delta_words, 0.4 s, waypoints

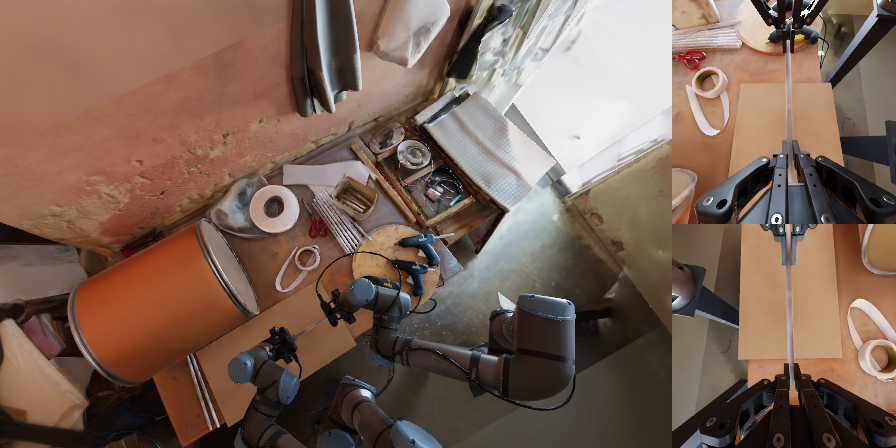R 14 1258 53, -22 97 -13, -51 0 86, 10. L -154 1263 -47, 36 91 22, 52 0 -86, 10. Camera 1400, 0 96 29, 100 0 0

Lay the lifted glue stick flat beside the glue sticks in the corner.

R right 0 tipaway 0 open 15 L close 10
